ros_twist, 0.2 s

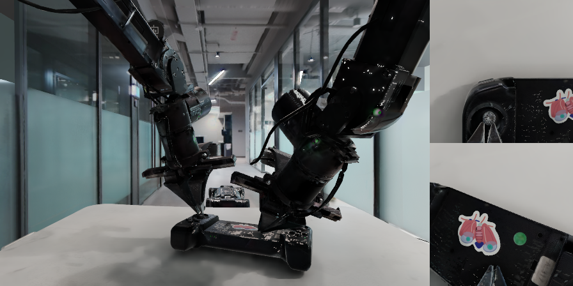R 409 -64 41, 58 35 -74, 10 -93 -36, 0. L 463 42 59, 24 -25 -94, -32 -93 16, 5. Camera -23 7 182, 100 1 -2, 1 -100 0

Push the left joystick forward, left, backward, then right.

right_twist: {linear: {x: 0.000, y: 0.000, z: 0.000}, angular: {x: 0.00, y: -0.01, z: 0.00}}
right_gripper: {position: 0.000}
left_twist: {linear: {x: -0.001, y: 0.003, z: -0.002}, angular: {x: 0.00, y: 0.00, z: 0.00}}
left_gripper: {position: 0.003}
